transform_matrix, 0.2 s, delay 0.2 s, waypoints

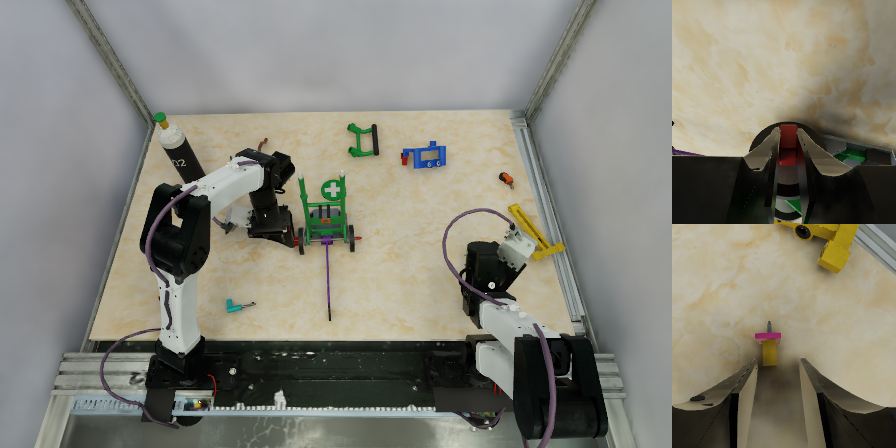R 233 -398 24, 61 -62 -50, -70 -71 2, 35. L 305 110 39, -24 -2 -97, 97 6 -24, 14. Camera -158 -46 946, 49 4 -87, 1 -100 -4
right matrix: 0.370 -0.704 0.606 0.233 -0.341 -0.709 -0.617 -0.398 0.864 0.022 -0.503 0.024; gripper: 0.035
left matrix: -0.062 0.968 -0.243 0.305 0.998 0.059 -0.021 0.110 -0.006 -0.244 -0.970 0.039; gripper: 0.014

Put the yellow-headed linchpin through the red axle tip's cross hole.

right matrix: 0.353 -0.685 0.637 0.243 -0.333 -0.729 -0.598 -0.398 0.874 -0.001 -0.485 0.019; gripper: 0.034
left matrix: -0.059 0.969 -0.238 0.306 0.998 0.054 -0.028 0.111 -0.014 -0.239 -0.971 0.039; gripper: 0.000
